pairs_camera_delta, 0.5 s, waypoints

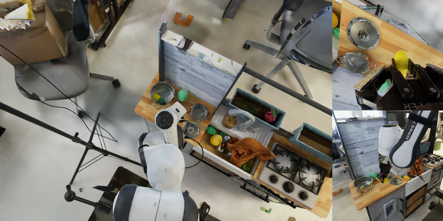R 26 44 1260, 9 2 100, -100 -4 9, 33. Camera 1311, 0 -27 -96

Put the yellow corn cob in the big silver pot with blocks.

position x=-32 y=-135 z=+12 rotation rx=+4.6 ry=-3.5 rz=+0.7 grip=-33
